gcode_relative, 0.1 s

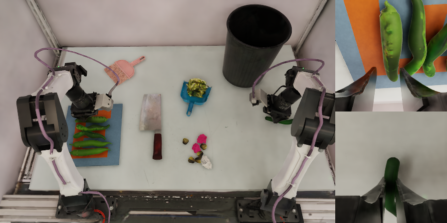R 349 -392 30, -2 27 -96, 99 -16 -6, 12. L 349 358 52, -1 -20 -98, -100 1 1, 32. Camera -174 6 968, 51 3 -86, 2 -100 -2

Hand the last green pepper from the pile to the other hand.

T1 G91 G1 X0.4 Y0.0 Z-0.3 A0.0 B0.0 C0.0 S0.0
T2 G91 G1 X0.4 Y0.1 Z-0.2 A0.0 B0.0 C0.0 S32.8
